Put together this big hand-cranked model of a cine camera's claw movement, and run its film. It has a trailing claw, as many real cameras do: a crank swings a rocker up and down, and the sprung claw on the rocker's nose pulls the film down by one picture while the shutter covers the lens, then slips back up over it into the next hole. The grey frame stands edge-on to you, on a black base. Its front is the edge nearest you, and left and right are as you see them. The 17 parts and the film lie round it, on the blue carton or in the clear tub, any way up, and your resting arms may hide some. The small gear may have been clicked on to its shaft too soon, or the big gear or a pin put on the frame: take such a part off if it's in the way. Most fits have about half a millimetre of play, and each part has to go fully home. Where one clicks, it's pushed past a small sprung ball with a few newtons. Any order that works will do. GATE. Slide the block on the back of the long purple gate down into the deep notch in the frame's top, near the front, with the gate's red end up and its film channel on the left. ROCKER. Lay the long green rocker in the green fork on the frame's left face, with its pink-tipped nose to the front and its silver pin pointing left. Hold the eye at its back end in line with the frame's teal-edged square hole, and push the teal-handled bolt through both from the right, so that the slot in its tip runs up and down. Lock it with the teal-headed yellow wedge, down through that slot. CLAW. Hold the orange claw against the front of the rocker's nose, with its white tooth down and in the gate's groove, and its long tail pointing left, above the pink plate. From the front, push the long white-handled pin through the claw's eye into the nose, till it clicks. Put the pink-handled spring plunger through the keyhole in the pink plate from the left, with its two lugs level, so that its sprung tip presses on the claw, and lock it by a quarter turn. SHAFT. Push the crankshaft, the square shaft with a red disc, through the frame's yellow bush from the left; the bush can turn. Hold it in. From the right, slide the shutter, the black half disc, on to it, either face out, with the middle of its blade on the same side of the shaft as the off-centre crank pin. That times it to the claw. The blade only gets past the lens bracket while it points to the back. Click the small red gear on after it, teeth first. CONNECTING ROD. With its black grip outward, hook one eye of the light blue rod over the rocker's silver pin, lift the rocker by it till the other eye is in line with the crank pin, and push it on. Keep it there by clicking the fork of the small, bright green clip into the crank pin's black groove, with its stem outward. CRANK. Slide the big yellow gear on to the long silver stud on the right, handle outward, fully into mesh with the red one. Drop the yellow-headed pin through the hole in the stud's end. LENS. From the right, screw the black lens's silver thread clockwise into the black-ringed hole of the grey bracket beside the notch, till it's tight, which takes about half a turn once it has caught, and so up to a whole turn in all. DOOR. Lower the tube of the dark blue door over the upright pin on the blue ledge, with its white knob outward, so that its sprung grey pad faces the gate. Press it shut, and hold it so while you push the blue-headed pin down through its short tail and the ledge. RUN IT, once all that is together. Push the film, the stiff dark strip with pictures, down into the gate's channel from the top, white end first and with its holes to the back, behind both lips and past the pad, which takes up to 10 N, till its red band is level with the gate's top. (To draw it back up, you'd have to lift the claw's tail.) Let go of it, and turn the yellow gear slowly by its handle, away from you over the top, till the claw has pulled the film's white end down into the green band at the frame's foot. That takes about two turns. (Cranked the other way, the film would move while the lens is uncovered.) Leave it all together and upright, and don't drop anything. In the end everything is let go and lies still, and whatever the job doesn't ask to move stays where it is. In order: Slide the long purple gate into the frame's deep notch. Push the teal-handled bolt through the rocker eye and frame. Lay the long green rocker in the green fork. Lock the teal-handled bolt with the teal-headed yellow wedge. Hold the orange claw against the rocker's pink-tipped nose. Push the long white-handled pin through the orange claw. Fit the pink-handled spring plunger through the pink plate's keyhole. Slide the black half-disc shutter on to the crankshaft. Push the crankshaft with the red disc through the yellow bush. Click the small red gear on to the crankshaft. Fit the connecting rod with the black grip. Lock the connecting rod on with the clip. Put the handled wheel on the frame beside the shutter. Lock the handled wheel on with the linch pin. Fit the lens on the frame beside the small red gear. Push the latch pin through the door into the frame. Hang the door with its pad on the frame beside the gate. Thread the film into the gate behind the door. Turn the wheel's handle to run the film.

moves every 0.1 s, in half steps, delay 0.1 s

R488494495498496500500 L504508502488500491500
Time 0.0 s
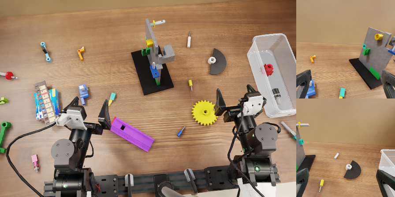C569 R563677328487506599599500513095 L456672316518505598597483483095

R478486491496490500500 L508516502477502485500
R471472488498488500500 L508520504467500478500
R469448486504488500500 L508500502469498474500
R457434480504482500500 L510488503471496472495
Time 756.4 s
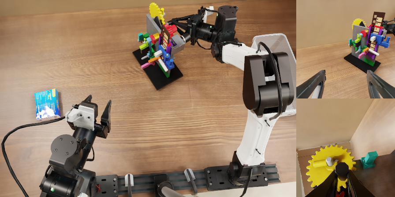C569 R519677393413516546508598481015 L465661312527514595596500473057

R475486409487460513500
R473480406489458513500
R471476404491456516500
R467474404493456516500
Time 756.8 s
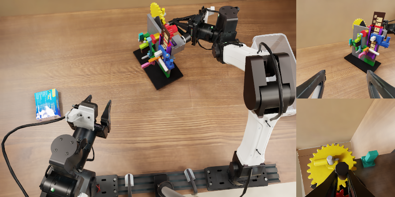C569 R520677393412515546508598482015 L465661312527514595596500473057

R467476406491456514500
R467476406489456513500
R467476408489456513500
R467476408489456513500
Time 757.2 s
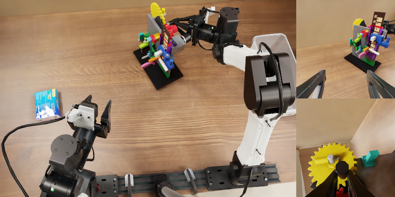C569 R520677392412514546507598482015 L465661312527514595596500473057

R467476408489456511500
R467476408489456511500
R467476410489456511500
R467476410491456514500
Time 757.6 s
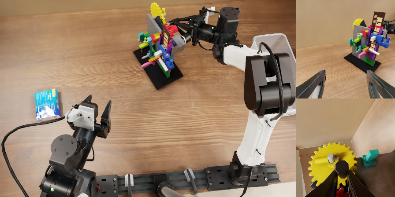C569 R520677392412515545507598482015 L465661312527514595596500473057

R467474410491458514500
R467476410489458511500
R467478412489458511500
R468482418489460511500
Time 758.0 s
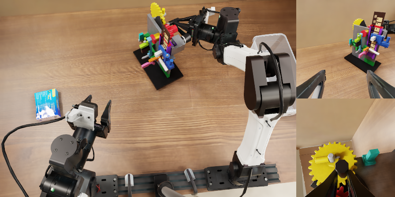C569 R520676392412514545507598482015 L465661312527514595596500473057

R472486424487464509500
R474492431485468509500
R475494437487470509500
R479498443486474507500
R481504449484476507500
R484506455484478507500
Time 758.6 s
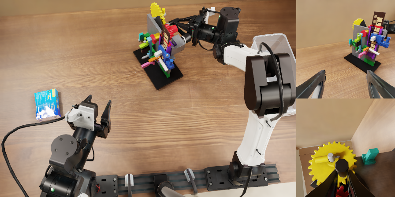C569 R520677392412515545507598481015 L465661312527514595596500473057

R486510461484482505500
R488516465484486505500
R490516467484486505500
R490516465484486505500
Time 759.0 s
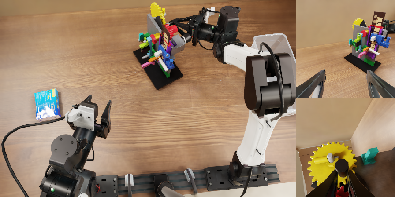C569 R520677392412516544507598479015 L465661312527514595596500473057

R488514463486486505500
R488512459486484505500
R488512457486484505500
R488506453486484505500
R489504449486482505500
R489500443486480507500
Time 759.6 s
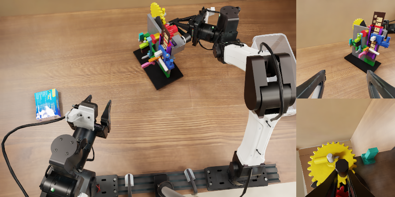C569 R520677392412516544507598479015 L465661312527514595596500473057

R487494437488478507500
R487488433489476509500
R486482429489476509500
R486484429487474509500
R484478427491472510500
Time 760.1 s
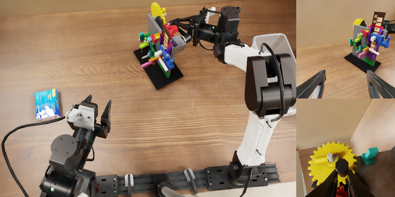C569 R521676392412516545507598479015 L465661312527514595596500473057

R482472427493470510500
R482466427495472510500
R482462429497472510500
R484462431495474510500
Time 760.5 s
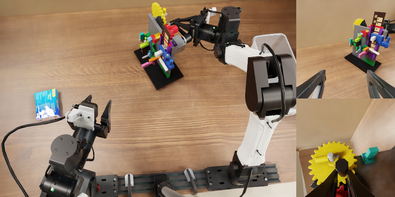C569 R521676391413516546507598479015 L465661312527514595596500473057

R483460433495474510500
R485460437494478508500
R485460439492480508500
R485460441490480507500
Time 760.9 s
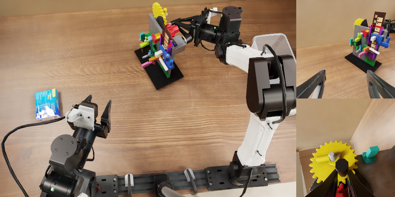C569 R522676391413517546507597477015 L465661312527514595596500473057

R483460441490480507500
R481454443492480508500
R479448447493478510500
R473442449495476510500
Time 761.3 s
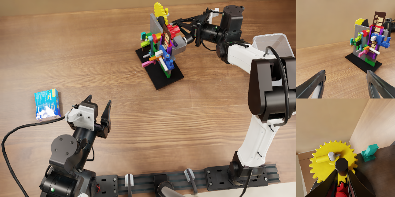C569 R523675391414520547508596473015 L465661312527514595596500473057

R467438450497474510500
R465436450499474510500
R464430454501476512500
R464424460503476512500
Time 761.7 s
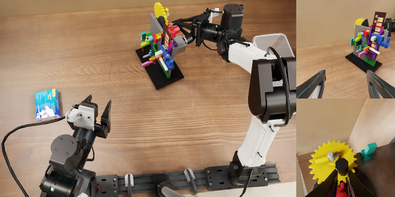C569 R523675391414522546508595470015 L465661312527514595596500473057

R464420464505476512500
R462414470507476512500
R462416470509476513500
R461412476511478511500
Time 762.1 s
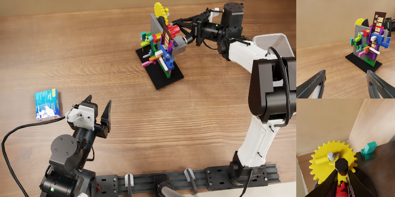C569 R523675391414523545508594467015 L465661312527514595596500473057

R459410484511480511500
R459410484513480511500
R458408492517480511500
R456410500517482511500
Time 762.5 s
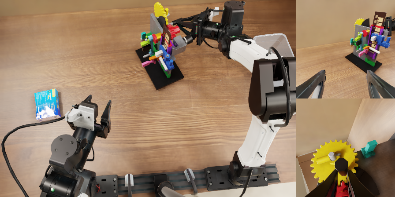C569 R523674391413524543508593465015 L465661312527514595596500473057

R454412506518482509500
R451414511518486509500
R449416513518486509500
R500500500500500500500
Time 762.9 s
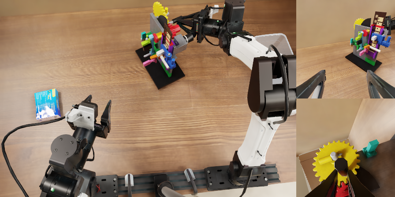C569 R523674393411523540508593464015 L465661312527514595596500473057

R500500500
R496496498
R494496498
R490498491502498500500
R489502483504496502500
R485504477506496502500
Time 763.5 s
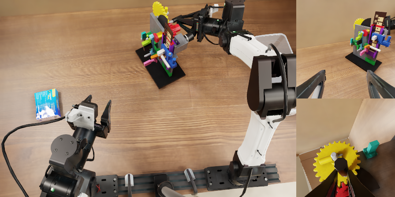C569 R523674393411522540508594466015 L465661312527514595596500473057

R481506471506494502500
R478510465502492502500
R476510461500490502500
R472512454500488502500
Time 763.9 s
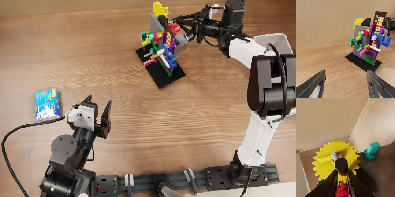C569 R523675393411519542507596471015 L465661312527514595596500473057

R469512448500486504500
R465514442498486504500
R463516438496484504500
R461518438490482503500
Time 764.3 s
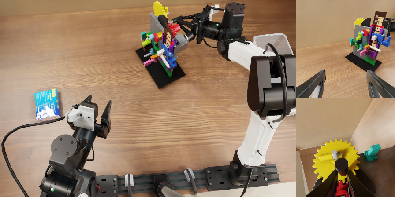C569 R524674392412516544507598479015 L465661312527514595596500473057

R461518438486480505500
R461516436486480505500
R459510434486478505500
R458504430488474505500
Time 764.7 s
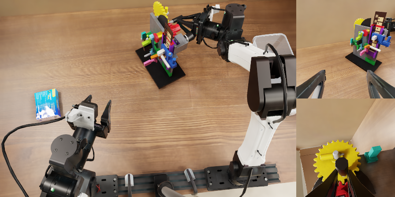C569 R524674392412516545507598480014 L465661312527514595596500473057

R456496430492472508500
R454488427494470508500
R452482425496468508500
R452482425496468508500
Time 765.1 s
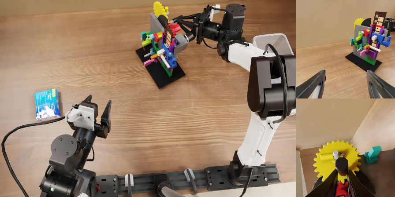C569 R524674392412516546507598481014 L465661312527514595596500473057

R454480429496472508500
R456478432494474508500
R457478434490476505500
R457478436488478505500
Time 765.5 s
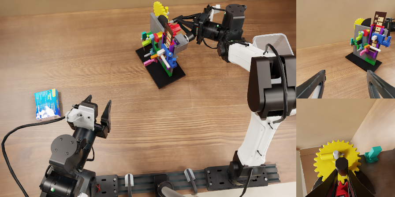C569 R524674392413516546508598481014 L465661312527514595596500473057

R457472436488478505500
R455468438486478507500
R453458441488476507500
R451450445491476510500
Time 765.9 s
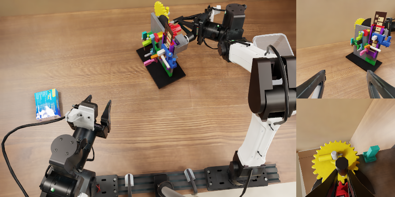C569 R525675392414519547509597477014 L465661312527514595596500473057

R449442449495476510500
R448438451495476510500
R446432455497476510500
R446426461499476510500
